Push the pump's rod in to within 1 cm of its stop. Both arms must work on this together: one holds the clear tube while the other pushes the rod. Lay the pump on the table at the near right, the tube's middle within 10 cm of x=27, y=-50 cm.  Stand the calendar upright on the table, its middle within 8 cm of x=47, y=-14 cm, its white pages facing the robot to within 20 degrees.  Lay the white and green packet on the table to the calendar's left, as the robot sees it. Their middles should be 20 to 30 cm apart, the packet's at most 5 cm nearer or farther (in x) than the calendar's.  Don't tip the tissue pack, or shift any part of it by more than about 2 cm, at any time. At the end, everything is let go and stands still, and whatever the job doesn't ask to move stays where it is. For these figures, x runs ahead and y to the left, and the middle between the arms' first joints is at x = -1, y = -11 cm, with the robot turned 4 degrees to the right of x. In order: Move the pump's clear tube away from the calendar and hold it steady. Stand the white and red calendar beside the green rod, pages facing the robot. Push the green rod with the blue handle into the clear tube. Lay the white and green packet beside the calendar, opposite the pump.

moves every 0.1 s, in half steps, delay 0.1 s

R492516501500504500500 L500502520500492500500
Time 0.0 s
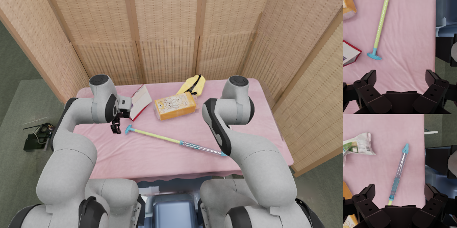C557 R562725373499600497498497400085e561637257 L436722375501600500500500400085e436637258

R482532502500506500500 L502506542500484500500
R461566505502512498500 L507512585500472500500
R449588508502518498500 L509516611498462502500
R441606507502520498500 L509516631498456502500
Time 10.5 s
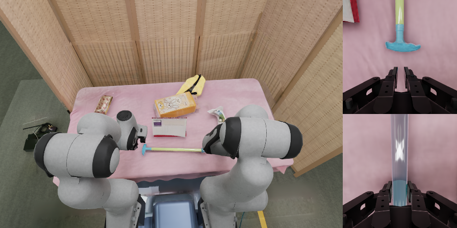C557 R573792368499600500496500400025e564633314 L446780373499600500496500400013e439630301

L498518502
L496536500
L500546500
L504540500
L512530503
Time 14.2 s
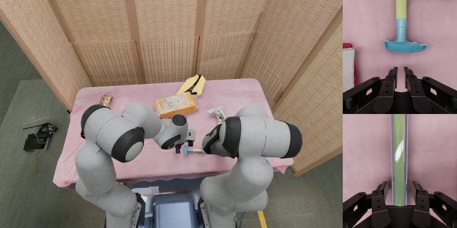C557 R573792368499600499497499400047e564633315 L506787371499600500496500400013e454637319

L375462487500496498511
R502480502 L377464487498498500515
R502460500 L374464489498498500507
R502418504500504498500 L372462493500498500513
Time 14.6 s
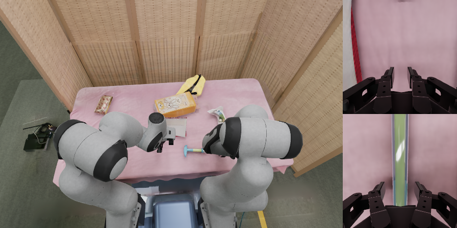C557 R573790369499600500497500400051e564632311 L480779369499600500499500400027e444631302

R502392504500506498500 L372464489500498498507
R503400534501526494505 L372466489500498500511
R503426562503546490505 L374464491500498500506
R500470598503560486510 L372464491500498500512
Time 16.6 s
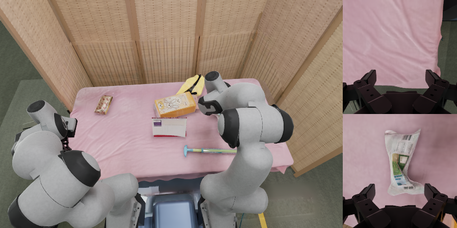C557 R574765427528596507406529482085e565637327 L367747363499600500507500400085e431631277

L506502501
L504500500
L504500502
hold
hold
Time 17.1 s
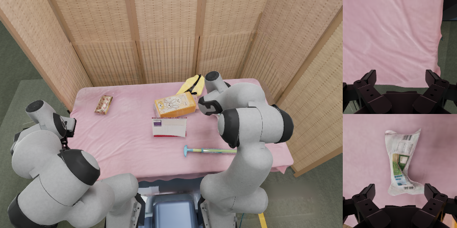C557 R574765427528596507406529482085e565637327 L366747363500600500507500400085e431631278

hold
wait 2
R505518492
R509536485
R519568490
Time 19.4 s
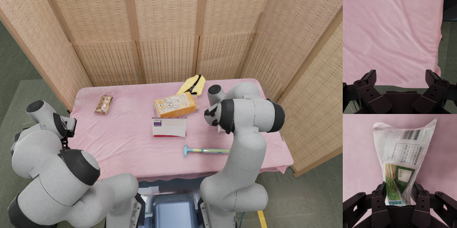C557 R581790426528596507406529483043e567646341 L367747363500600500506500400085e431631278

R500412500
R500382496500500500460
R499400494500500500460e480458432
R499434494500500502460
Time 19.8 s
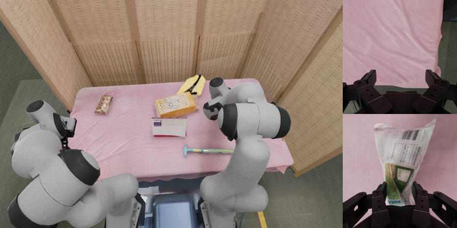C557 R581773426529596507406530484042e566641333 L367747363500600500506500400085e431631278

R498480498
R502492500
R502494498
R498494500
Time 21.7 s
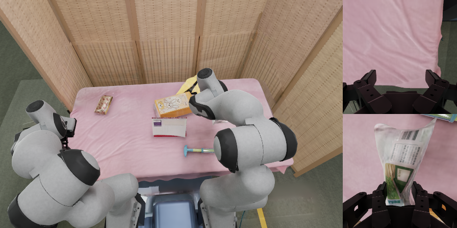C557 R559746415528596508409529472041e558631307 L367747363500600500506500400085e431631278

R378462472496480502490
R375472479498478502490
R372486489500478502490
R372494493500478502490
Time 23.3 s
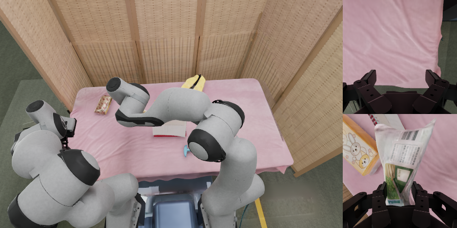C557 R450739406512596524450527417041e535642326 L367747363500600500506500400085e431631278

R403542506502484498490
R431572506502488498490
R475612508
R491626509
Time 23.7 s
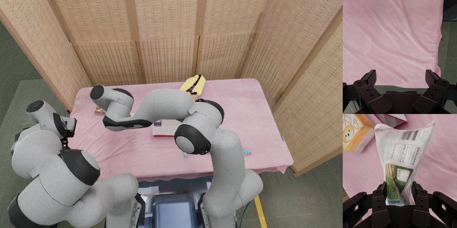C557 R432751405511596526461528412041e525652335 L367747363500600500506500400085e431631278

R501630506
R497626506e462548521
R496598504e465540511
R496574504
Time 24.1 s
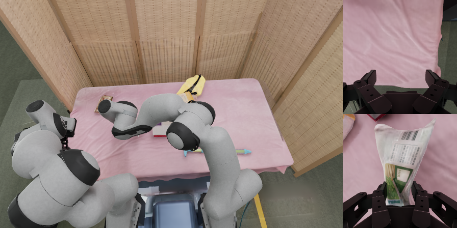C557 R432778406511596526461528412041e519662341 L367747363500600500506500400085e431631278

R496546504
R499536508
R498526504502500500540
R498518502502500500540
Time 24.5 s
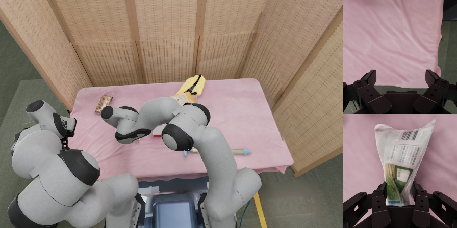C557 R432788406511596526461528412041e515667343 L367747363500600500506500400085e431631278

R498506504502502500540e489502491
R500504504502502500536e493500493
R498502502500500502527
R498500498500500502517
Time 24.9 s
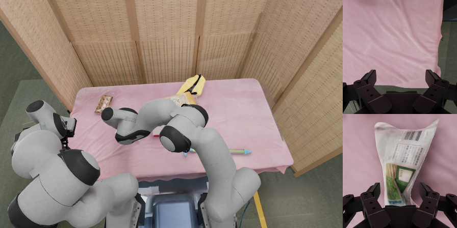C557 R431790406511596527461529413073e514667342 L367747363500600500506500400085e431631278

R502486498500500500508
R499472490
R494438479
R492418475
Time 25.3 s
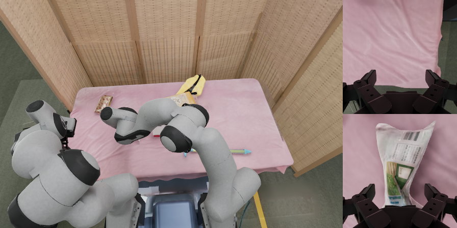C557 R431785405510596527461529413085e515665341 L367747363500600500506500400085e431631278

R494412473
R494420473e513456461
R498448480e507470468
R499464486
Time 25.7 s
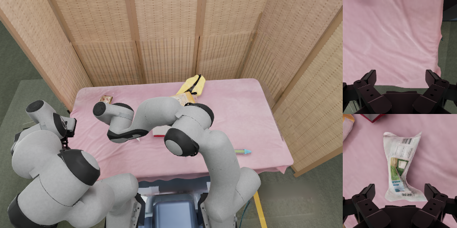C557 R429768400510596527461529413085e518657335 L367747363500600500506500400085e431631278

R501488494
hold
hold
hold
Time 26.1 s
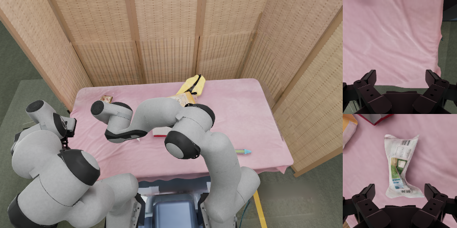C557 R429765399511596527461529413085e518655332 L367747363500600500506500400085e431631278

hold
hold
hold
hold
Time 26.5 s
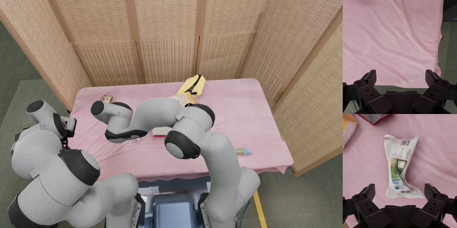C557 R429765399511596527461529413085e518655332 L367747363500600500506500400085e431631278

hold
hold
hold
hold
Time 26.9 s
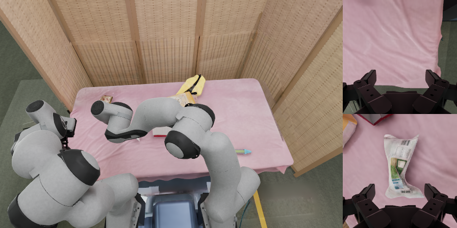C557 R429765399511596527461529413085e518655332 L367747363500600500506500400085e431631278

hold
hold
hold
hold
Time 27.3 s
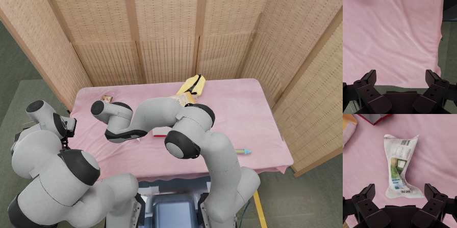C557 R429765399511596527461529413085e518655332 L367747363500600500506500400085e431631278

done
